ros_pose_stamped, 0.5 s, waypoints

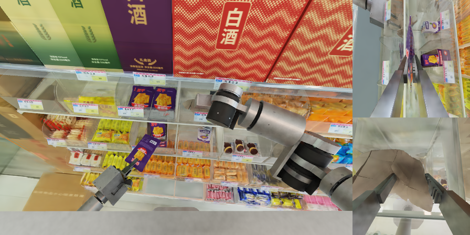R 557 -145 332, 51 0 -86, -7 -100 -5, 44. L 325 156 284, 81 -57 -12, -14 1 -99, 6. Base. Camera 84 2 906, 59 0 -81, 0 -100 0
right_pose: {position: {x: 0.5568, y: -0.1451, z: 0.3318}, orientation: {x: -0.963, y: 0.042, z: -0.265, w: 0.014}}
right_gripper: {position: 0.0443}
left_pose: {position: {x: 0.3247, y: 0.1558, z: 0.2835}, orientation: {x: -0.367, y: 0.654, z: -0.598, w: 0.283}}
left_gripper: {position: 0.0056}
base: {forward: 0.0000, left: 0.0000, turn_left: 0.000}

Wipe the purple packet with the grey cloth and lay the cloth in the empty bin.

right_pose: {position: {x: 0.5571, y: -0.1471, z: 0.3354}, orientation: {x: -0.963, y: 0.044, z: -0.265, w: 0.013}}
right_gripper: {position: 0.0000}
left_pose: {position: {x: 0.3245, y: 0.1560, z: 0.2833}, orientation: {x: -0.367, y: 0.654, z: -0.598, w: 0.283}}
left_gripper: {position: 0.0000}
base: {forward: 0.0000, left: -0.0001, turn_left: 0.001}
